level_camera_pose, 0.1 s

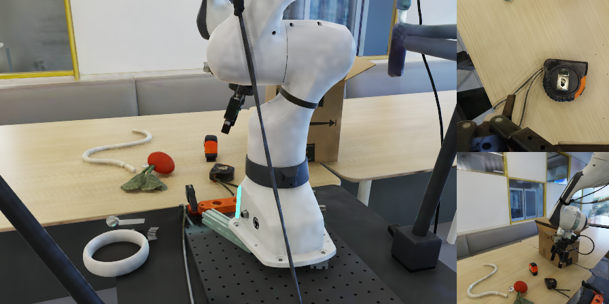R -3 331 1065, -32 95 -1, 16 6 98, 88. Camera 489, 0 35 94, 100 0 0
R499583516468595499516506598088

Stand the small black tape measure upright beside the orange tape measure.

R506594517450585514527500596088
